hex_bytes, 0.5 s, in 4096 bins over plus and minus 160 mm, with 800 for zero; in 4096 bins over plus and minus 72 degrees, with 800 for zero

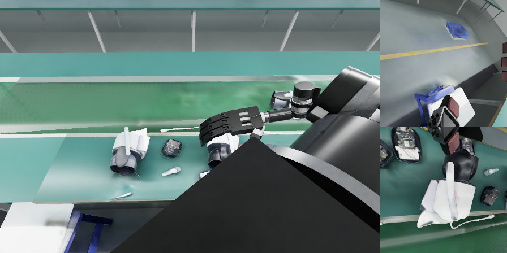R 205 715 468, -42 54 -73, -66 37 65, 117, tips -38 84 167, 69 211 227, 65 238 202, 65 258 170. L -661 682 -72, -36 65 66, 86 -4 51, 117, tips -34 -92 163, 54 -218 212, 49 -244 186, 46 -262 154. Base. Head -40 52. Camera 908, 0 78 62, 100 -1 0

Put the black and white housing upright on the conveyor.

7E188A7D88147DE7FE0008008008008008008008008008008008008007FD7FD7FD80080080009F800800800800800800800800800800800800801800801800800
